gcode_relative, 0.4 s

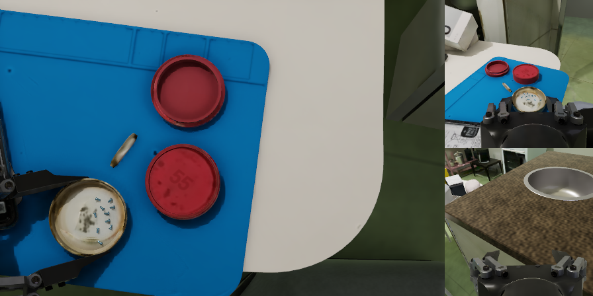R 296 -441 236, 74 32 -59, 40 -92 0, 90. L 205 295 12, 27 -82 -50, -95 -32 0, 57. Camera 167 188 715, 13 1 -99, 2 -100 -1

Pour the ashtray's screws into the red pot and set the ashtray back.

T2 G91 G1 X5.5 Y-3.6 Z16.4 A3.4 B-3.5 C-2.3 S46.4
